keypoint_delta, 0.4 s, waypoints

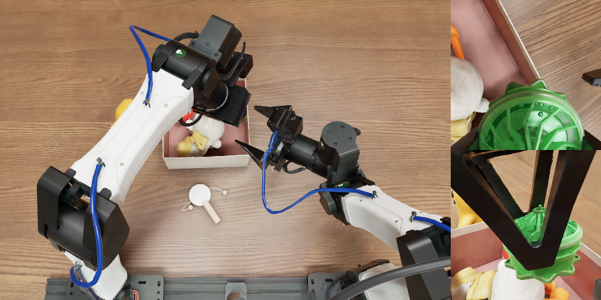R 59 727 286, -85 19 50, 49 -8 87, 77. L 20 714 313, 34 94 11, 87 -26 -42, 50. Camera 895, 1 95 31, 100 -1 0

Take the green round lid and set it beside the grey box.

R482492519498495500505490506 L500500500494502503505498497
